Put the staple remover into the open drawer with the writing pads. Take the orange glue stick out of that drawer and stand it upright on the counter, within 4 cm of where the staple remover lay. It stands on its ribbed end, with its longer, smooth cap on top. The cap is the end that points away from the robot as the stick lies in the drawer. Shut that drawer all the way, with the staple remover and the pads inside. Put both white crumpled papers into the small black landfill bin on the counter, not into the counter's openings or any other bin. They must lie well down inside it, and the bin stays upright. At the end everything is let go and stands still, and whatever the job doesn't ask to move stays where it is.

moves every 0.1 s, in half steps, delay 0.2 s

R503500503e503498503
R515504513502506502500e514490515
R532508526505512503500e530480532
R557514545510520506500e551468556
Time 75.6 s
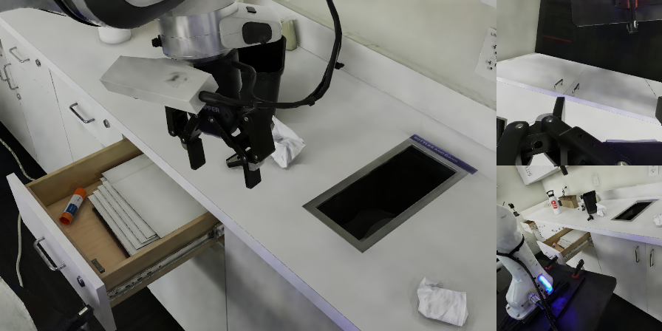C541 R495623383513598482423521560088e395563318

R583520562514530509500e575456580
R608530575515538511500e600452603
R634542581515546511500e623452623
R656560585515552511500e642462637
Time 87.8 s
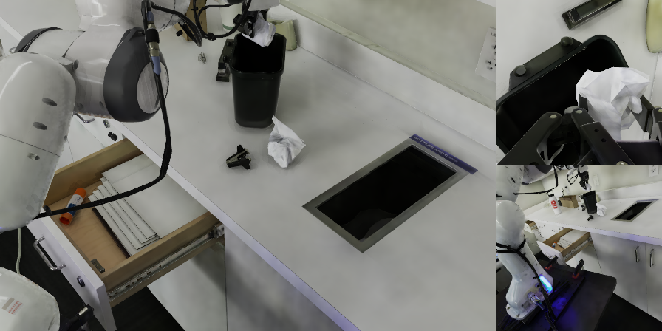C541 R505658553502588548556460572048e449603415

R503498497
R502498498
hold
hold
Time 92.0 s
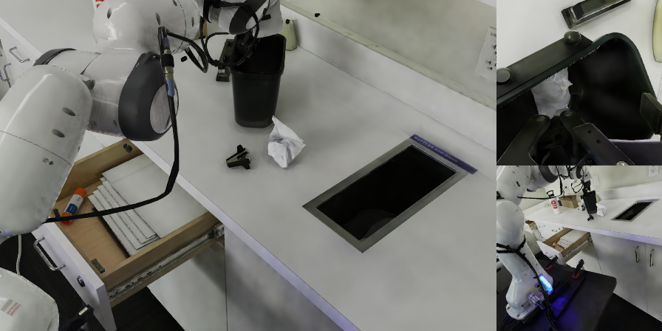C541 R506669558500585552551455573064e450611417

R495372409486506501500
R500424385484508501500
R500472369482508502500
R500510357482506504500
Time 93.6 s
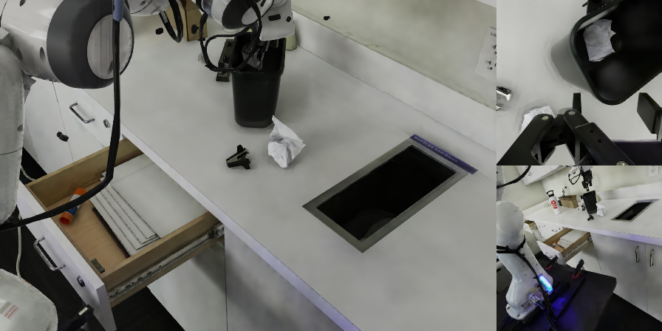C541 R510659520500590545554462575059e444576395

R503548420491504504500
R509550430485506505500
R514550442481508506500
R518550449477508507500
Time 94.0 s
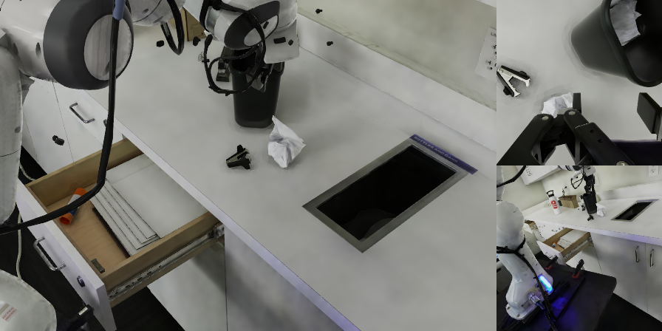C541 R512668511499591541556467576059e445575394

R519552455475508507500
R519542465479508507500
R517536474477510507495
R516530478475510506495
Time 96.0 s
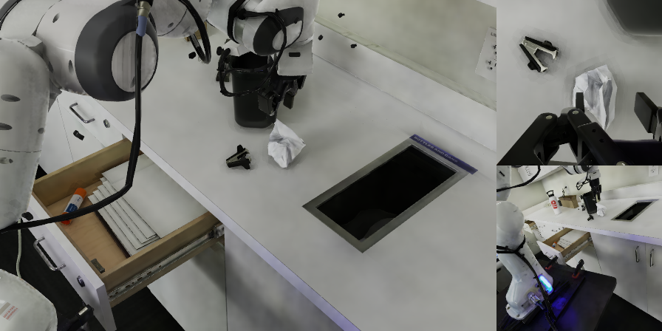C541 R517683503494598516565492576054e450585402

hold
hold
R497526507500498500500
R497552515500496500500
R496572519
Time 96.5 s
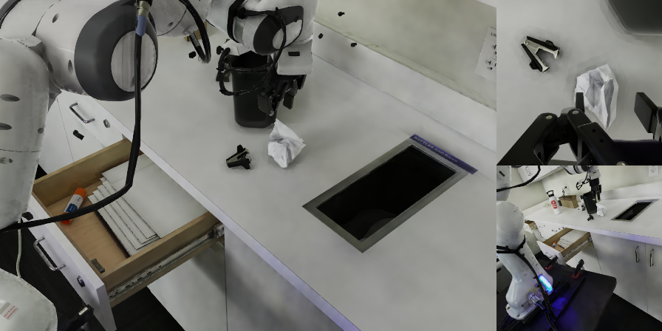C541 R517683503494599516565492576054e450585402

R497580523
R501558524506496499460
R503532522508496498460
R504508520508496498460
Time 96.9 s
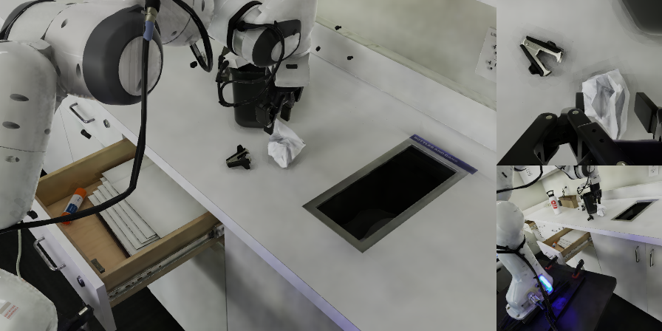C541 R516692503493599513564495576053e451588405

R504496518508498498460
R501494516508498498469
R501496514508498500479
R500500510506498501481
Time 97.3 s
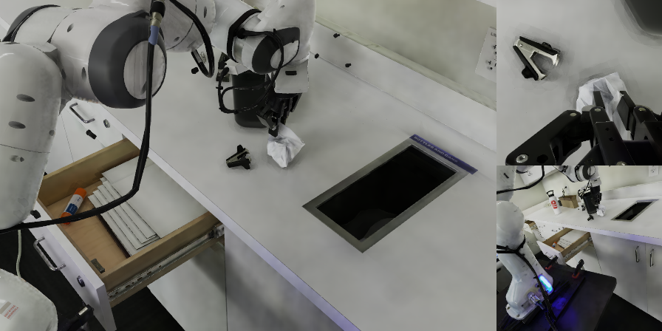C541 R517695504494599513564494576020e451591406

R499500506506498501481
R498502502504498501481
hold
R497504497
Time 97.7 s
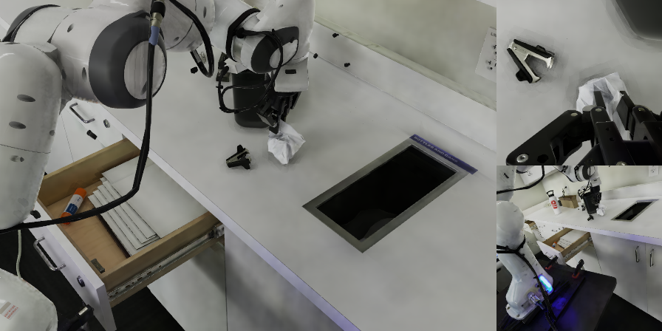C541 R517694506495599515563492577020e451591406

R497502497
R497500497
R496462499502504502490
R496424499504510501490
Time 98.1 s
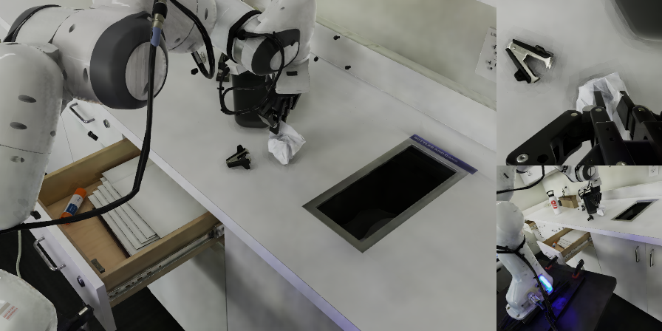C541 R517695506494599516563492577020e451590406

R490378500506514501490
R481344498505518503490
R470330492503520505490
R461328488499518506490
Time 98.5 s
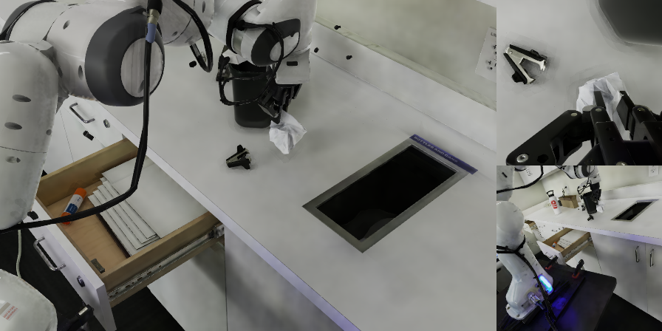C541 R517686508495598520565488575020e450587404

R455336500499518504490
R451344511497518505490
R448370544497520503490
R446394573497520503490
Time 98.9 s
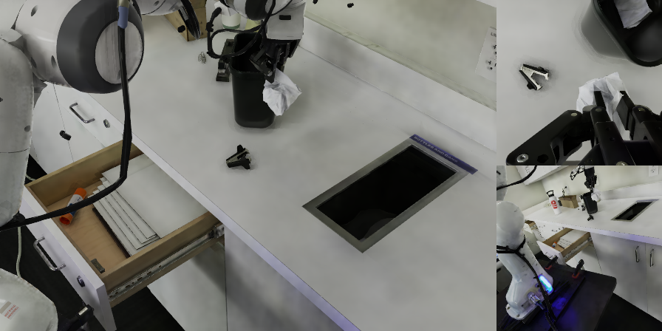C541 R513661510494597526570486570020e446579398

R454438588496520501490
R465474592496520501490
R476500587494518499490
R486510575494516499490
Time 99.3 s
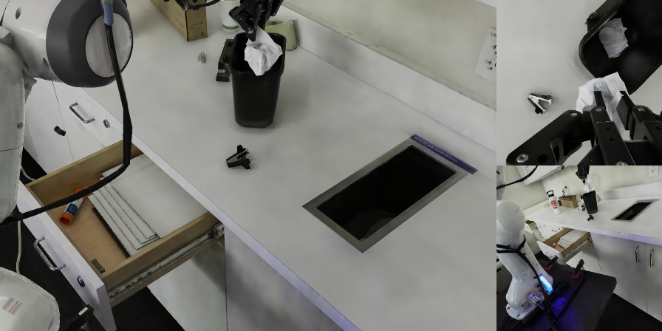C541 R503644520493595529575485564020e444578399

R491512563496518501490
R495510552498518500490
R495506542498518502490
R494502536498516502490
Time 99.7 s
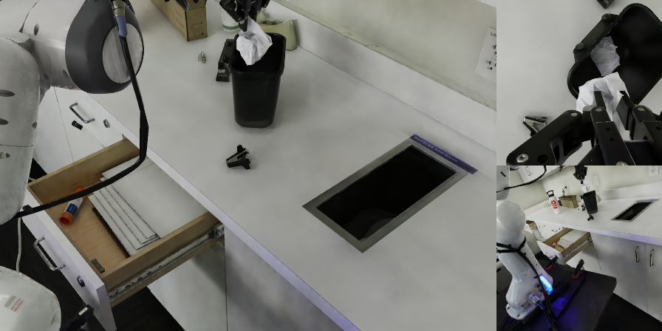C541 R500645531495595531579485559020e444586406

R493500532500516502490
R492500528498514502490
R491500526500514502490
R491500526500512502490
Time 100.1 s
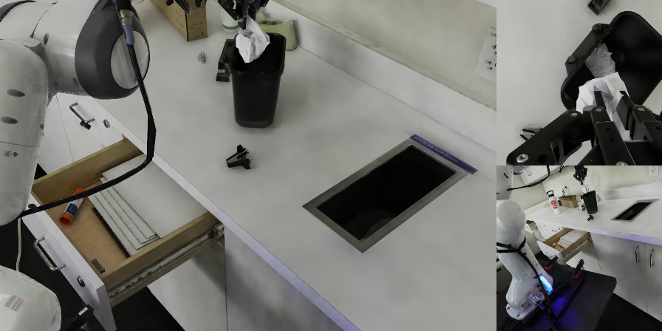C541 R500646535495595532582485555020e445590409

R491502524500512502490
R493500522500512500490
R496498517500510500490
R497496515500508500490
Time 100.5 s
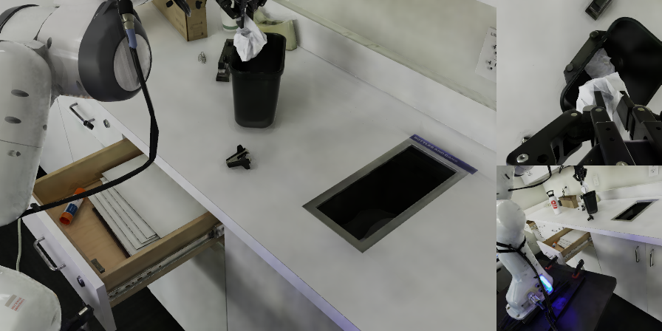C541 R498647538495594533584486552020e445592410

R499496513500508500490
R500496510500508498490
R500496510498508498490
R500498508
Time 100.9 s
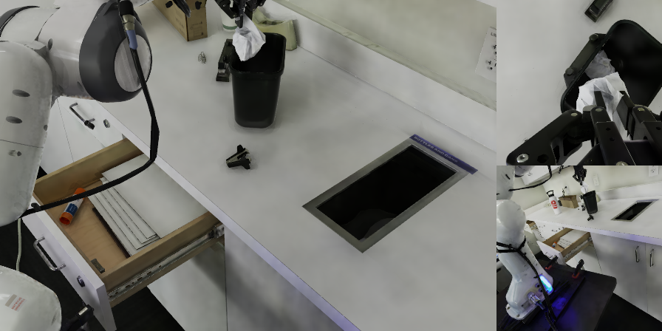C541 R498647539495594533585486551020e445592410

R501500504
hold
R503502493
R502500491
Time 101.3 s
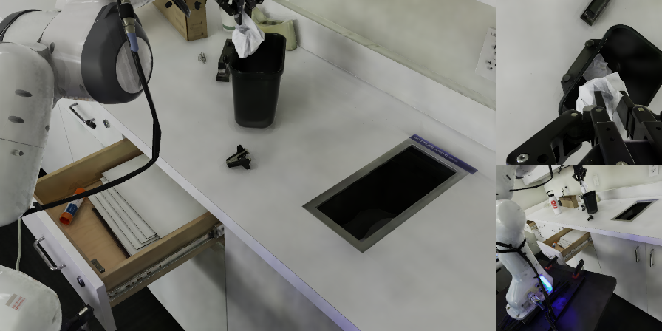C541 R498647541496594534586486549020e445594411

R502498491
R501498494
R501500496
hold
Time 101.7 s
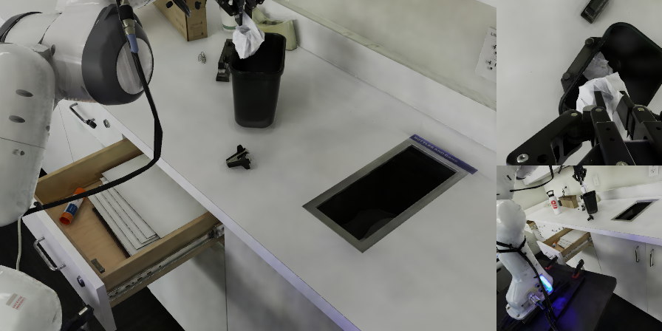C541 R498647540497594533586486549020e445595412

hold
hold
hold
hold
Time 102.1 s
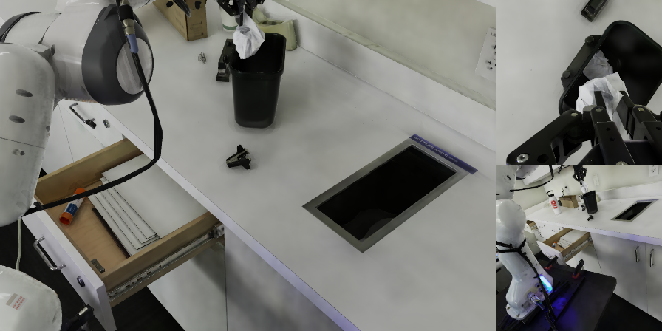C541 R498647540497595532586486549019e445595412

R504528501
R509556504
R516582507502502502490
R523598511
R519574512
R517572513
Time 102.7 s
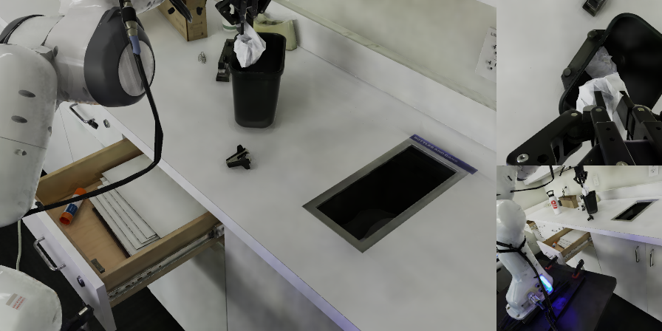C541 R499654540497595531587487548019e445597413

R517572515506498501490
R513554514506496501490
R514562515509496502490
R516566517509496502490
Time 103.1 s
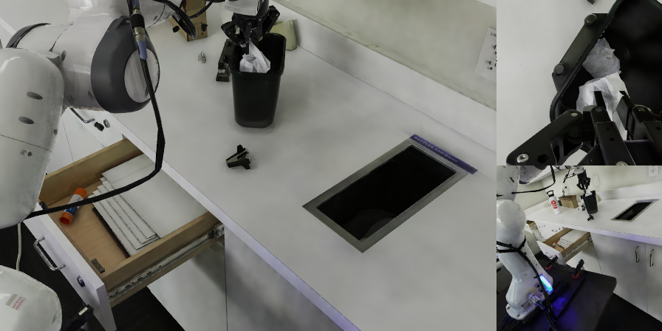C541 R502666540498596529587487547019e446600415

R516568517509496502490
R516570517509496502490
R512558518511494502490
R511548520511494504490
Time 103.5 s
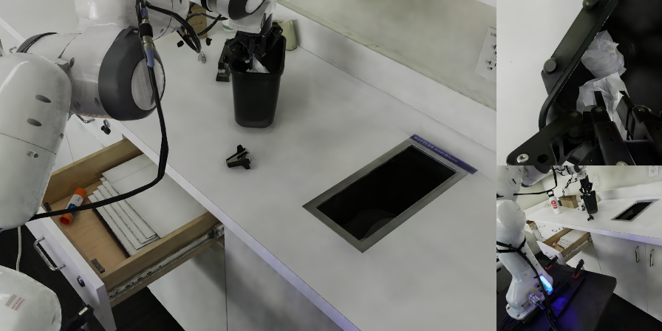C541 R504676540499596529588487546019e447605416

R506526519511494504514
R504510518511496504514
R504498518511496502514
R501498516509496502507
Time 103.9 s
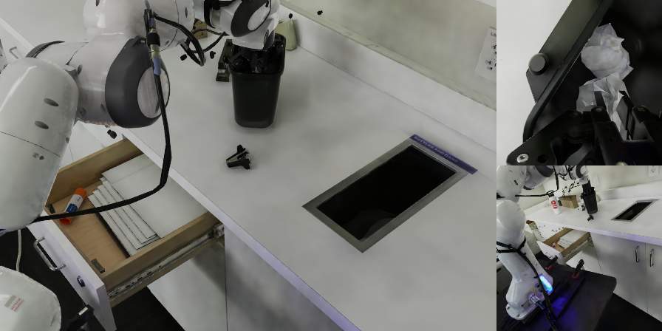C541 R505684541499596529588487547023e448608417

R501498514509496502500
R501498514509496502500
R501500512509496502500
R502500508506496501500
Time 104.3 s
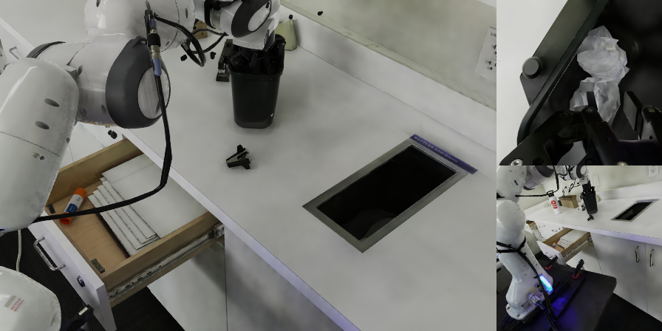C541 R505684542498595530587487547034e449608417

R501502504
hold
hold
R491464496
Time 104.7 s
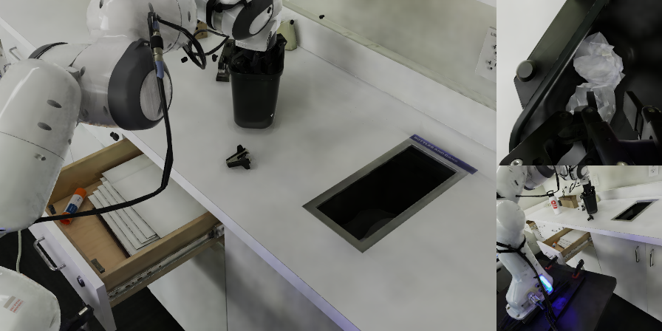C541 R506684543497594533587485548034e449609417

R484428491
R477396487496494499500
R469378480493488497500
R469390470486474493500
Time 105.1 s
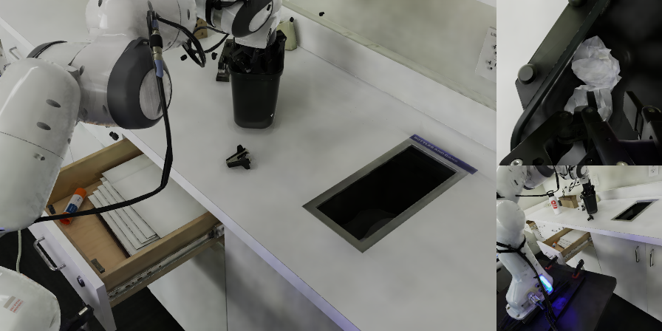C541 R506680544498594535586484548034e449607417

R477412462483462485500
R483438450480454482500
R488456445479452480500
R489472431477450480506
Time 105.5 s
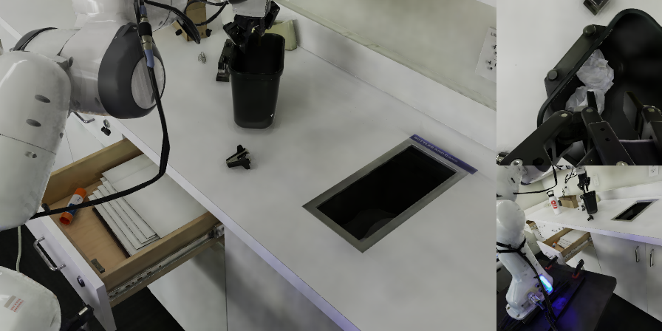C541 R501664543496594533578483560034e448602415

R488480417478450482506
R488496396478454484511
R486508380479458488506
R483514375479464490505
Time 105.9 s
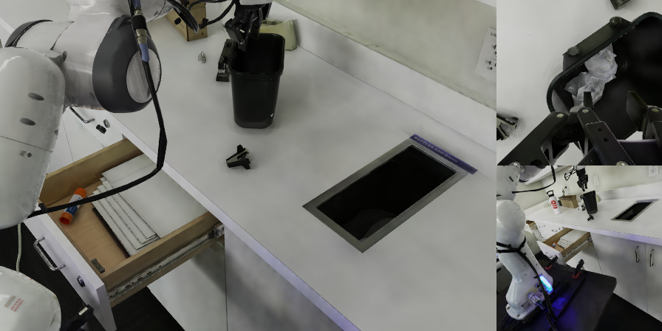C541 R501660537497596527559480578040e447597413

R483522375483470489506
R483530375486472491506
R483538373488474490506
R485530393490480492500
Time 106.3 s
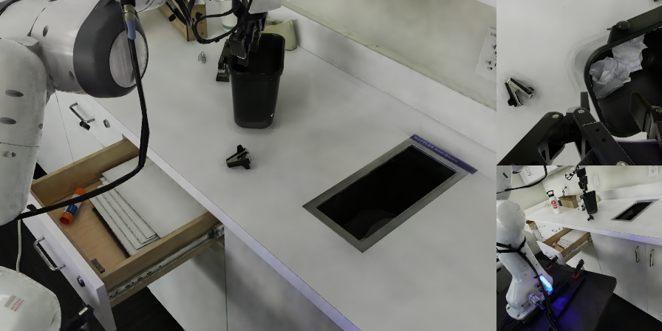C541 R501663525497598519542484589048e444587407

R486536397490480492508
R488542398488476492508
R490550396488474492507
R493540411490478492500
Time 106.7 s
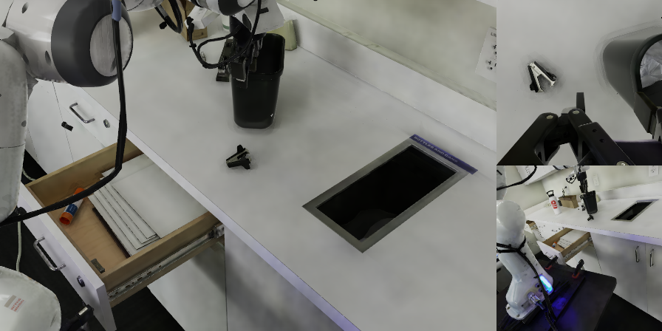C541 R500669513497599516532486594057e442580401

R495548421490476492508
R497558429490472492508
R498570433488468492508
R499552447490476494500
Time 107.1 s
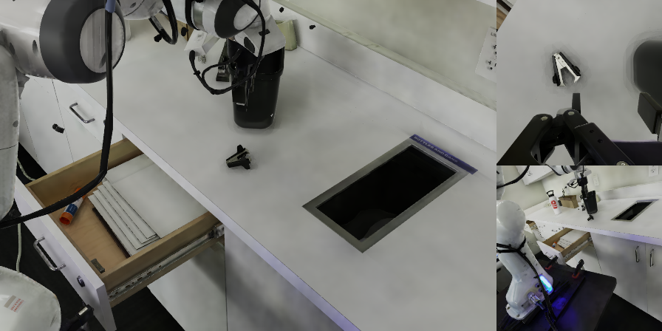C541 R499677504497599512519489597064e441576398

R501550459490476494506
R504548471490474494506
R507550476490474492500
R510550479490478492500
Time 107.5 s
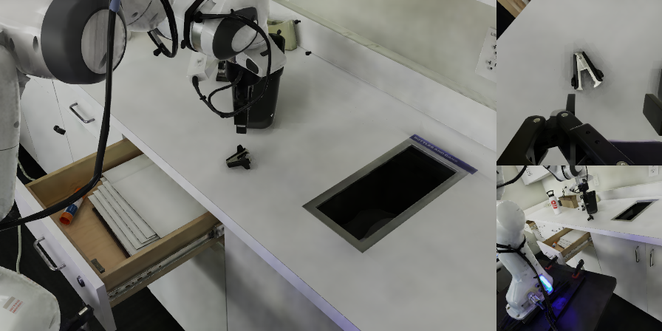C541 R498686498497600508506492599072e442576398

R511542483492482493500
R511534483492482493500
R511526485492482493500
R511520485492480493500
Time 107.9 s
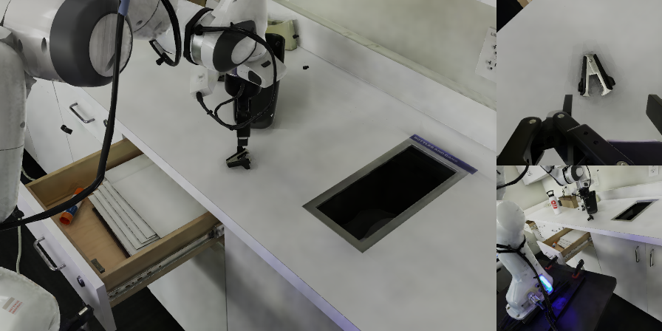C541 R497693497498600505495495600074e443579399

R512518487493482495500
R512518489493482495500
R514520489492482493500
R514516491492486493500
